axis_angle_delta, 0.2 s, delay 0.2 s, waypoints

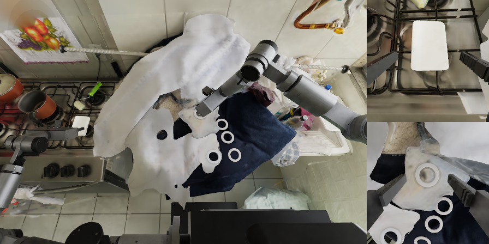R 470 74 294, 27 26 -93, 70 -72 0, 64. L 466 718 100, 57 2 -82, 0 -100 -3, 92. Camera 83 159 893, 47 0 -88, 0 -100 0

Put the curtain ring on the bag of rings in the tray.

right position: 0.7 0.7 -1.0; rotation: 0.03 0.12 -0.99 4.0; gripper: 6.3
left position: 0.0 0.1 0.0; rotation: -0.50 -0.77 0.38 0.5; gripper: 9.2
